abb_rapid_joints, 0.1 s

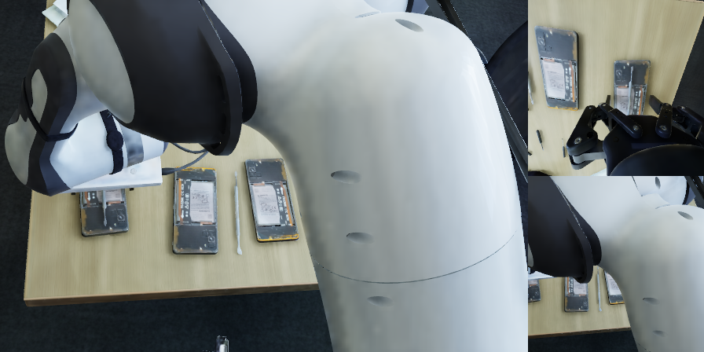R joints 32 43 -2 -121 6 163 17, 483 265 14, 0 -1 -100, -12 99 -1, 84. Camera -32 211 850, 53 -21 -82, -9 -98 19
MoveAbsJ [32.0,42.9,-2.3,-120.9,5.5,163.1,16.9], vmax, fine, tool0;
g_MoveTo 84.2;

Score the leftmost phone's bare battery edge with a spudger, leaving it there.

MoveAbsJ [31.7,43.2,-1.9,-120.8,5.7,163.5,16.7], vmax, fine, tool0;
g_MoveTo 83.9;
